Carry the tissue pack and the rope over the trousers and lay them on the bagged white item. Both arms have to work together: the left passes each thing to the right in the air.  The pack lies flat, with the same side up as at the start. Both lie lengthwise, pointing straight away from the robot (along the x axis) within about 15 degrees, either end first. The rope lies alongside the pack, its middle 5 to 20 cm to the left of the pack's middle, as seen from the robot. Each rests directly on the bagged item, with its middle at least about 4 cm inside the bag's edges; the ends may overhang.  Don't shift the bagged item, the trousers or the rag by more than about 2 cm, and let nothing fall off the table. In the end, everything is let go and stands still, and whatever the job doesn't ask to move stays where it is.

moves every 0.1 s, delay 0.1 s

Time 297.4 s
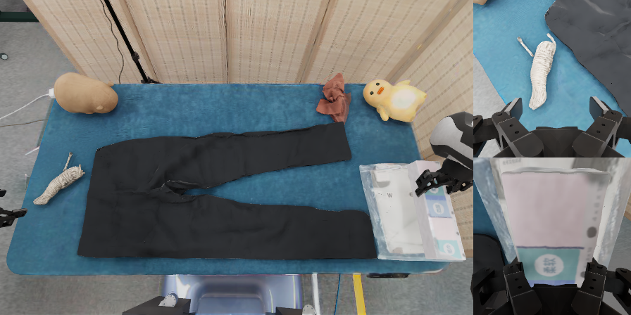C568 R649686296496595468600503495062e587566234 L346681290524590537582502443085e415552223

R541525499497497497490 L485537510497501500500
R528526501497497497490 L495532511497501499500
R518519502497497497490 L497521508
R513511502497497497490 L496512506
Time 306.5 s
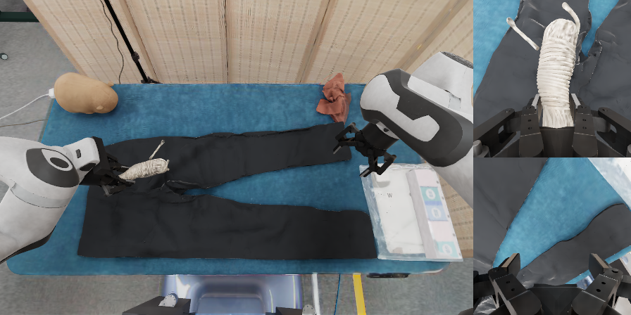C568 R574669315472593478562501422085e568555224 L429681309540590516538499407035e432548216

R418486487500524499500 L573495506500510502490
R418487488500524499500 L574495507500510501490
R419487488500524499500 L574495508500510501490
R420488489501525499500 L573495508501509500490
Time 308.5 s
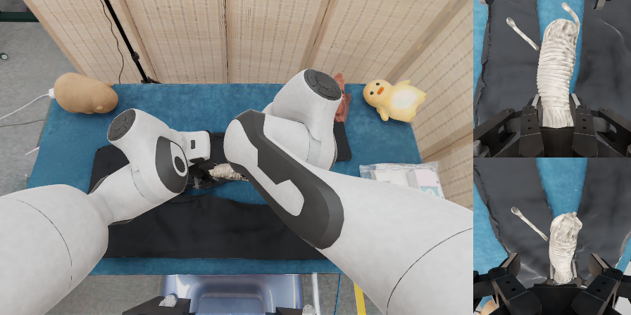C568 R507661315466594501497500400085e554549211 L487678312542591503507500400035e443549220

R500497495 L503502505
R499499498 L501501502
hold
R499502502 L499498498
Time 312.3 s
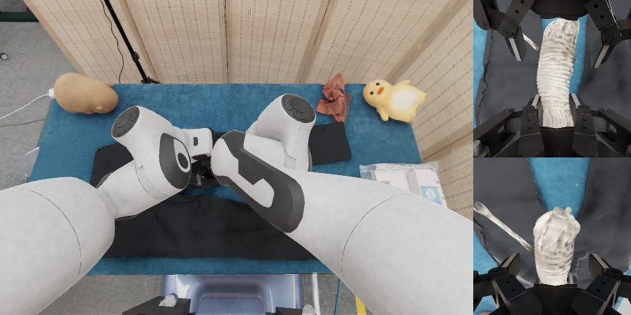C568 R501676314466594500496498400085e551553220 L488678313542591503508500400035e443549221

R499507500
R500505501
R501502501
hold
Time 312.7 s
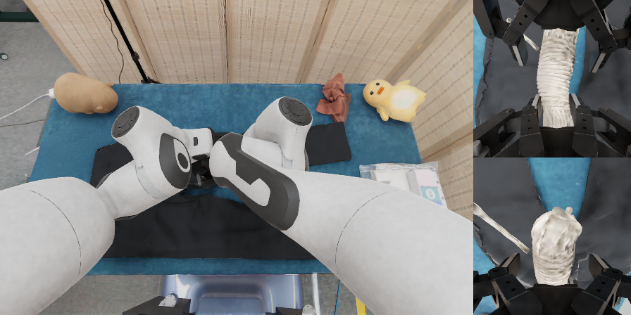C568 R500678313466594500495498400085e551553221 L488678313542591503508500400035e443549221

hold
hold
hold
R502501499
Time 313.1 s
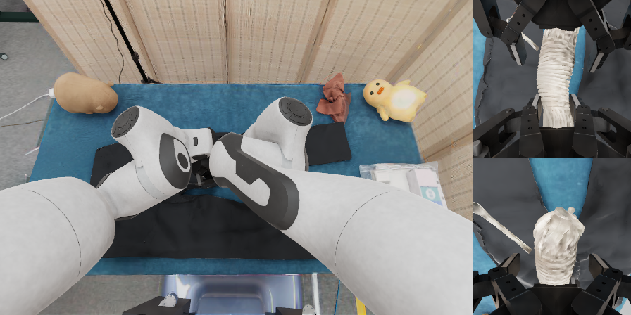C568 R500678314466594501495499400085e551553221 L488678313542591503508500400035e443549221

R502501498
R502501497
R502501497
R501500498
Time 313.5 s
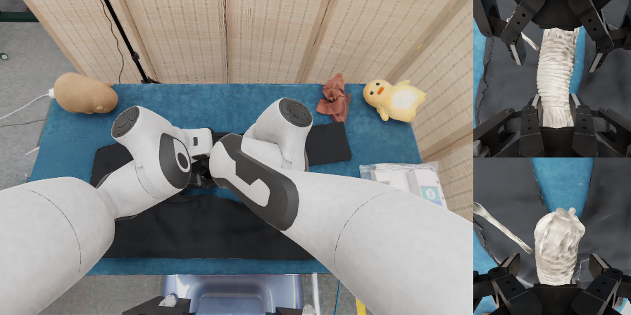C568 R501679314466594502495500400085e551553221 L488678313542591503508500400035e443549221

hold
hold
hold
R500498499501500500460
R500498499501500500460
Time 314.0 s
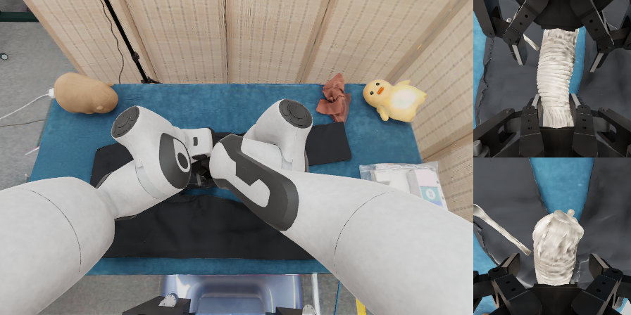C568 R501679314466594502496500400082e551553221 L488678313542591503508500400035e443549221

R500498499500500500460
R501498498500500500460
R501498498500500500460
R501499499500500500460
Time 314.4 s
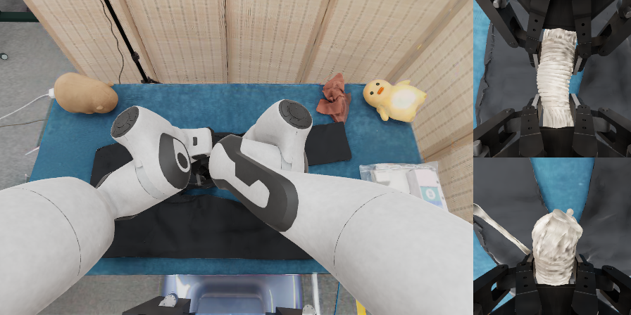C568 R500679314466594502496501400038e551553221 L487678313542591504508500400035e443549222

R502500499500500500462
R502500499500500500462
R502500499500500500462
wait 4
L501500500500500500540
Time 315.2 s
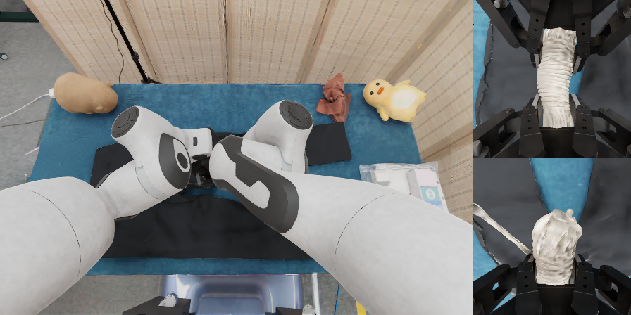C568 R501679314466594502495501400038e551553221 L488678313542591503508500400035e443549221

L501500500500500500540
L500500500500500500540
L500500500500500500540
L500500500500500500529
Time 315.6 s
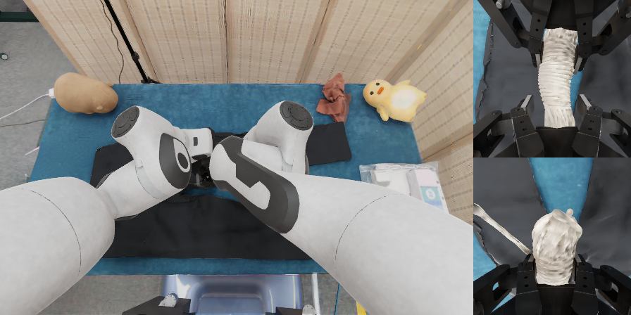C568 R501679313466594502496501400038e551553221 L488678313542591503508500400069e443549221

R499498502 L500500500500500500516
R499498502
R499499502
R499499502
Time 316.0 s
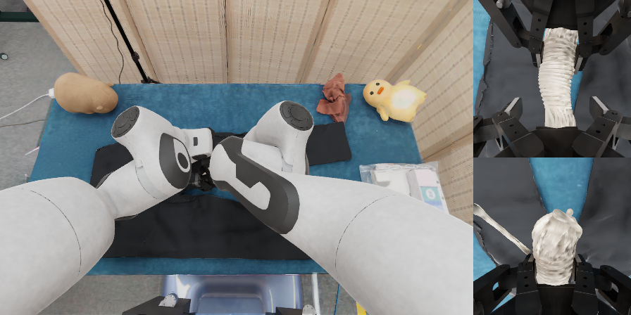C568 R501679313466594502496501400038e551553220 L488678313542591503508500400085e443549221

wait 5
L496490500
L491479500
R507500500499498500490 L483463499
R516501498499496500490 L474449497
R531501495499491500490 L467441496
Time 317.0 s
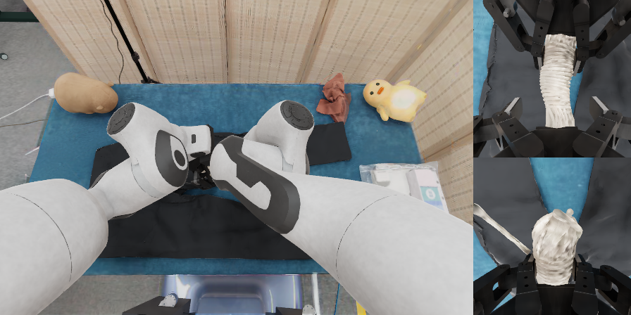C568 R502678314466594502496501400038e552553220 L487672313544590504507500400085e442548217

R543502491499486500490 L464439495
R559502487499481500490 L467446494499499503500
R569501483499478500490 L471455493499499504500
R578501479499475500490 L476468494498499504500
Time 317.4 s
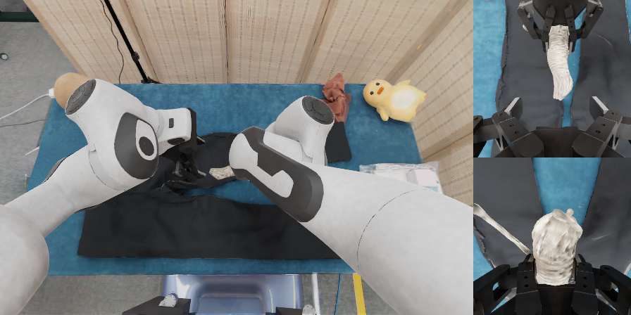C568 R516679314465594497510501401038e555553220 L479654313545589504507501400085e437546206

R582502476499473499490 L479478495498499504500
R585502474500472498490 L483489496498499504500
R586503474500471497490 L486496497498499504500
R585503473499471497490 L488500497498499505500
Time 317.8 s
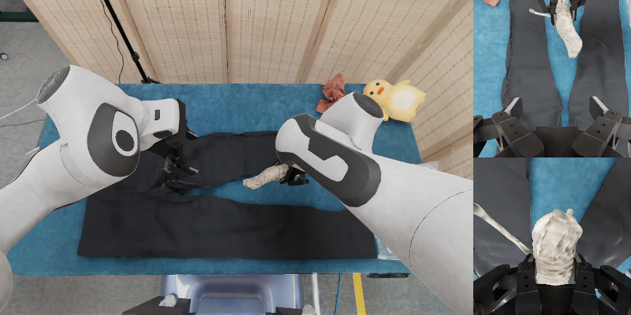C568 R541679310465593490534503406038e560552219 L477649313546589505507501400085e436546201

R584503474499471497490 L489501497498500505500
R584503475498471498490 L489501497498500505500
R584502478498471498490 L489501497498499504500
R584502481498470498490 L491500498498499503500
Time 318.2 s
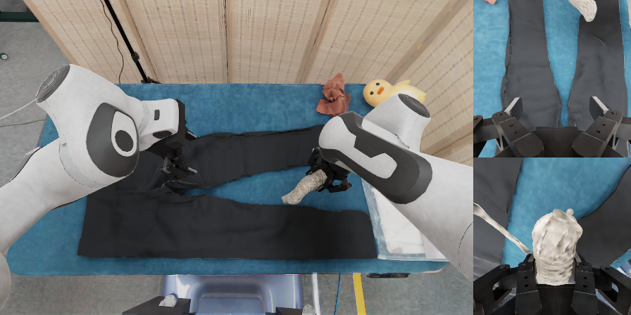C568 R566680303470594483557503418038e565552218 L476649312544590504507501400085e436546201

R585504483498470498490 L493499499
R585506484497470498490 L496499499
R586509485496471498490 L499499499
R587510486496471498490
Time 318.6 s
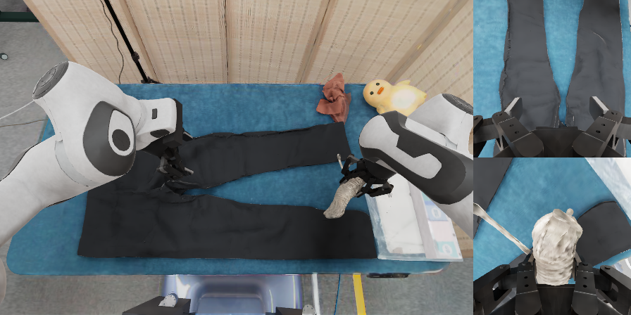C568 R590679299477595478577504436038e570553219 L474649312542591503508500400085e436546201

R588511486496471498490
R583512487496469498490
R577513487495467498490
R567521489495472499490
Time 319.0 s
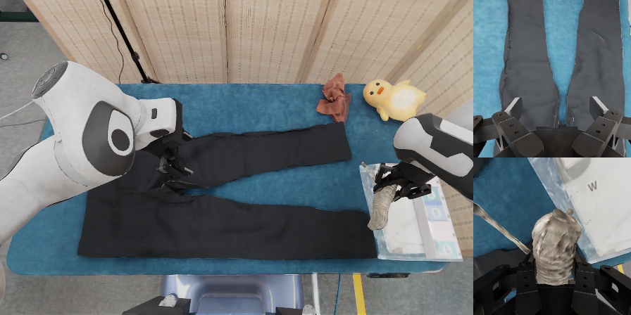C568 R612680295484595474590503456038e575555222 L474649312542591503508499400085e436546201

R560528490495479499490
R547540493495486499490
R538549495495491498490
R526552498496493498490
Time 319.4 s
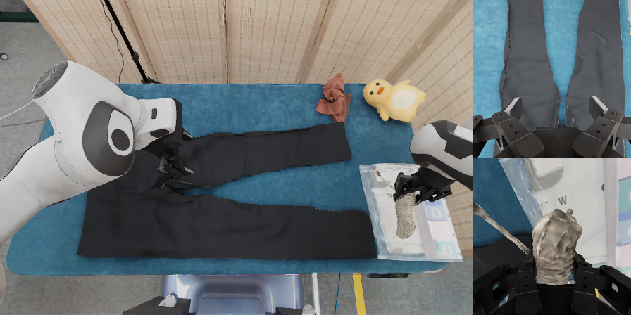C568 R626686292488595471596503472038e581559227 L474649312542591503508499400085e436546201

R517550499496494498490
R512543500497495498490
R510536500497495498490
R510527501497495498490
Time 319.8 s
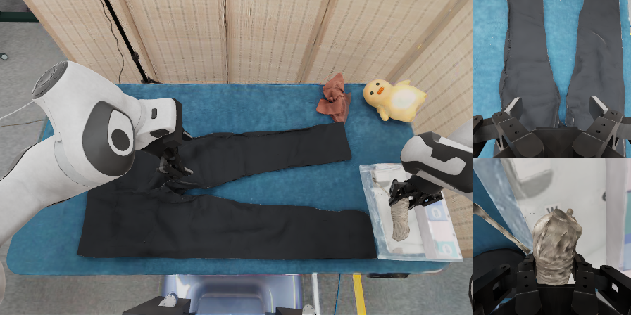C568 R630701292488594469596503473038e585565234 L474649312542591503508499400085e436546201

R509522501498495498490
R509518501498495498490
R508516500498495498490
R507512500498496498490
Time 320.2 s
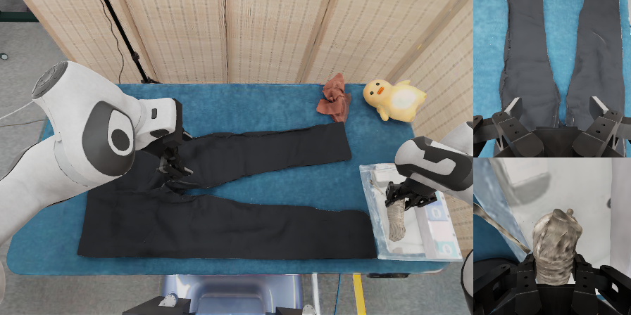C568 R630705292489594469596503473038e586567236 L474649312542591503508499400085e436546201

R507510500498496498490
R507508500498496498490
R507507500498496498490
R507507500498496498490
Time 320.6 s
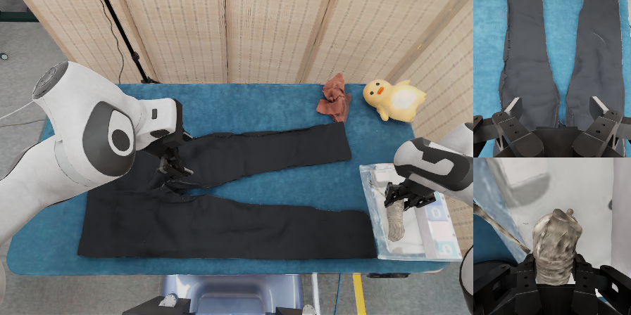C568 R630706292489594469596502474038e586568237 L474649312542591503508499400085e436546201

R506507500498496499490
R504506500498497499490
R503504500
hold
